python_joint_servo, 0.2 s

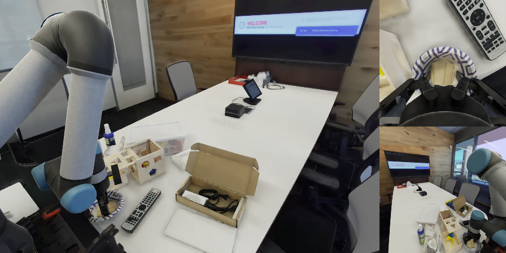R joints -183 -38 150 -202 -90 23, 295 119 19, 0 0 -100, -44 -90 0, 70. Camera 84 -487 650, 69 56 -46, 62 -78 -2
arm.servo_j([-3.191, -0.656, 2.612, -3.524, -1.570, 0.405])
arm.gripper.move(0.070)

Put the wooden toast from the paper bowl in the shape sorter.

arm.servo_j([-3.200, -0.652, 2.619, -3.530, -1.570, 0.397])
